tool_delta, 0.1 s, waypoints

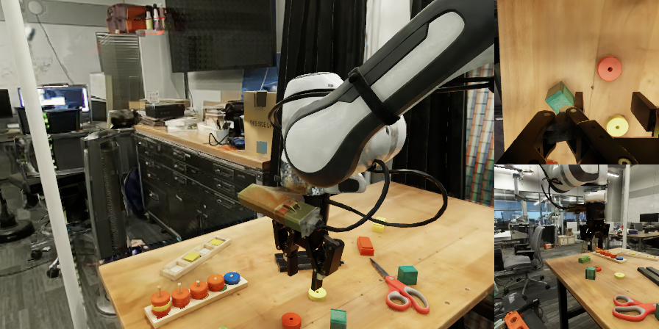R 92 341 518, -1 100 0, -63 -1 78, 48. Camera 447, -1 25 97, 100 2 0

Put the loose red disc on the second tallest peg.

R504516523500500505501
